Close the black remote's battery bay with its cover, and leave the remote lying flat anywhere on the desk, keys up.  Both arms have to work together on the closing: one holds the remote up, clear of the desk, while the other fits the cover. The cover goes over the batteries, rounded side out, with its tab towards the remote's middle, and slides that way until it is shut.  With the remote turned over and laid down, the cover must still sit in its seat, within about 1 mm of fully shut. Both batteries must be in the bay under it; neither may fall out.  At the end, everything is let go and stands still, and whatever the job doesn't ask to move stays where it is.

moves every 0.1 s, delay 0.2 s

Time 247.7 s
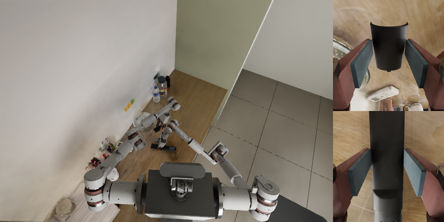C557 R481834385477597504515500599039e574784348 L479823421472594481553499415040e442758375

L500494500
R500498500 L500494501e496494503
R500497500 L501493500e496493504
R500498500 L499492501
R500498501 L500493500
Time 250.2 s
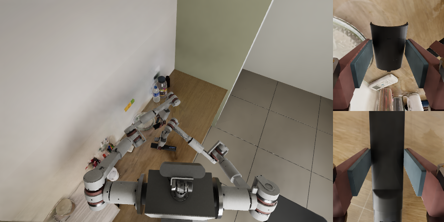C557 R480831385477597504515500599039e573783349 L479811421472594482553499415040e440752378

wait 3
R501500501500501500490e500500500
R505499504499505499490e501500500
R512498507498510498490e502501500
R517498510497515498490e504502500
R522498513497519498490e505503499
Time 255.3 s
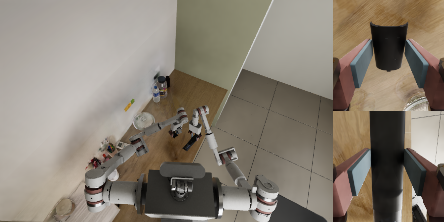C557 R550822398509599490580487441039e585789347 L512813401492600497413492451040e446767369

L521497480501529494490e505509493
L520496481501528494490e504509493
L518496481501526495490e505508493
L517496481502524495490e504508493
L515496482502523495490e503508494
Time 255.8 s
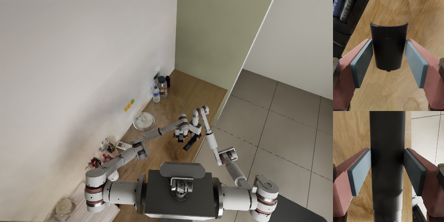C557 R550822398509599490580487441039e585789347 L523812390503600500400503506040e448772365

L514495484502521495490e503506494
L512495486502519496490e503505495
L510496487502516497490e503505495
L509497489502513497490e502504496
L507497491501511497490e501503497
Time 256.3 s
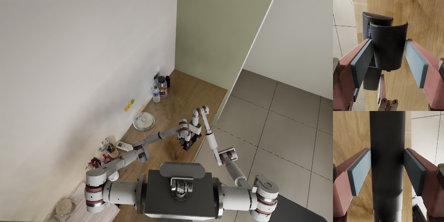C557 R550822398509599490580487441039e585789347 L530809381512599500412510545040e450775362

L504498494501507498490e501502498
L503499497501504499490e501501499
Le501500499
hold
hold
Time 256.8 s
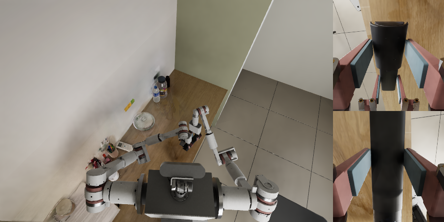C557 R550822398509599490580487441039e585789347 L533808378515599500420513558040e450777361

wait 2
L498503499
L497507498
L498507497
L498507498500499500490
L498506498
L498506497
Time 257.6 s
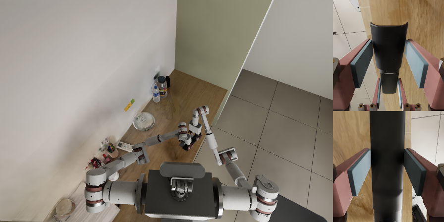C557 R550822398509599490580487441039e585789347 L533810377516599500420513559040e449778360

L499506498
L500506500
L501505500
L502504500
L502503502
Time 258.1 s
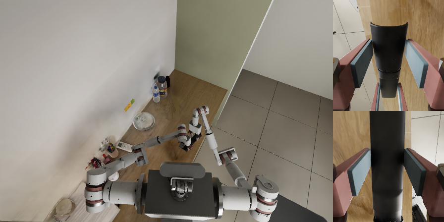C557 R550822398509599490580487441039e585789347 L532813376516599500420513558040e448780359

L502501503e503503496
L501500502e503504495
L502500501
L502500502
L502500503
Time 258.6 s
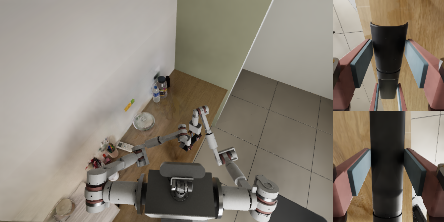C557 R550822398509599490580487441039e585789347 L533814377516599500420513558040e449781358

L501500502
L500500501500500499490
L501500502
L501500502
L501500502
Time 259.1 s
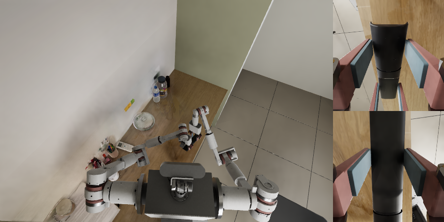C557 R551822398509599490580487442039e585789347 L534814378516599500420513558040e450781358

L501500502
L501500502
L501500502
L501500502
L501500502
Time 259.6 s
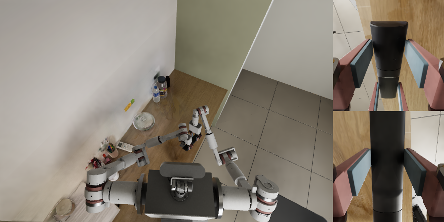C557 R551822398509599490580487441039e586789347 L534815378516599500420514559040e450781358

L501500502
L502500502
L502500503
L501500502
hold
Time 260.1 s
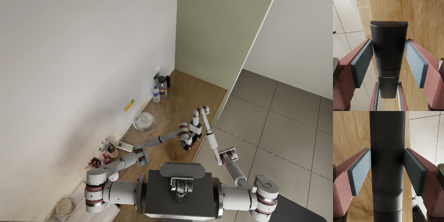C557 R552823399510599490579487440039e586789347 L535815379516599499420514559040e450780358

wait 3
L500500501501500500540
L500500501500500500540
L500500500500500500534
L500500499500500500515
hold
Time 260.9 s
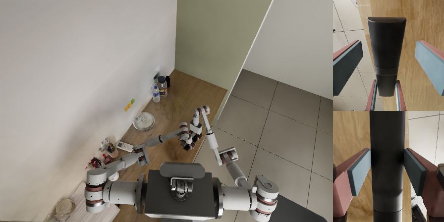C557 R552822399510599490579486441039e586789347 L535815380517599500419514558070e450780358

hold
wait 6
L500492504501503496500e492498505
L501468511503511487500e473493514
L497439516506518477500e454487523
L491419515510521473500e443481525
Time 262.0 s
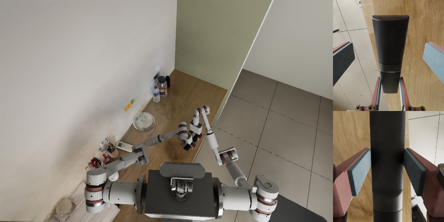C557 R552822399510599490579486441039e586789347 L536811380523597500424518562078e447779360

L486419509513519477500e447479522
L488444504510512486500e465484513
L494478502504504495500e486493505
L498496501
hold
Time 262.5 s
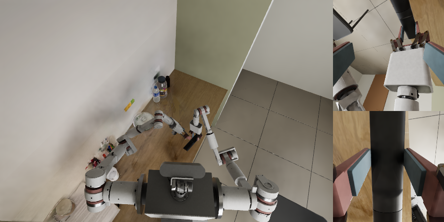C557 R552822399510599490579486441039e586789347 L532777385557582501457530585078e425771371

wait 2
R498502497499501501490e500501499
R492506489494504506490e499503496
R484510479487508513490e499506492
R477510471481512519490e499508489
R472505466476515524490e499510486
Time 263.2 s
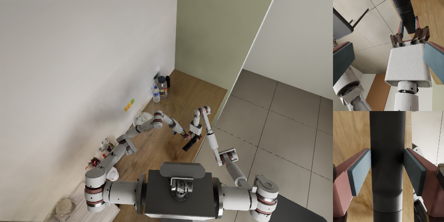C557 R549824395502599483578488438040e586790345 L532776385558582501457529585078e425771371

R470497465472517527490e499511484
R470488468469518529490e499512483
R474478474468519530490e500512482
R482470482468519531490e501513481
R493466491469517530490e501512481
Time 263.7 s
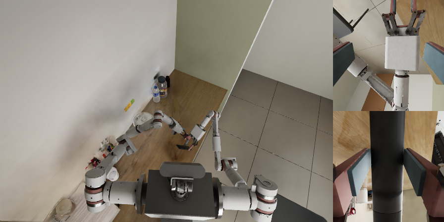C557 R533822379446567449560489421040e585795338 L532776385558582501457529585078e425771371

R503466499471516528490e501510483
R510469505474514526490e501509484
R515475507479512522490e502508487
R515483506485509516490e501506489
R510491504492505509490e501503494
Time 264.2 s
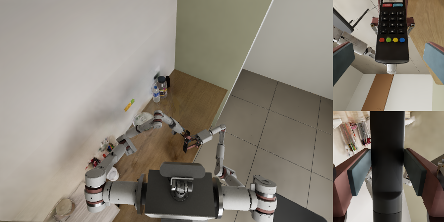C557 R532804376411498454545473415040e586801329 L532776385558582501457529585078e425771371

R504497502497501503490e500501499
hold
hold
hold
hold
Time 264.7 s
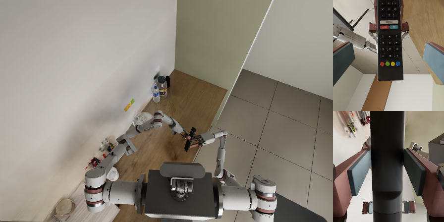C557 R535801377410483461543469415040e586802327 L532776385558582501457529585078e425771371

L503505500499500500490
L505509501499500500490
L505509501499500500493
L503507500
L504506500500500500490e497498501
L505505500500500500490e498497502
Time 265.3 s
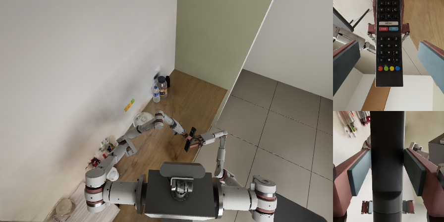C557 R535801377410483461543469415040e586802327 L534779385558582500457531585068e425772370

L504505501499500500493
L504505501
L503503500
L502503500
L502504500
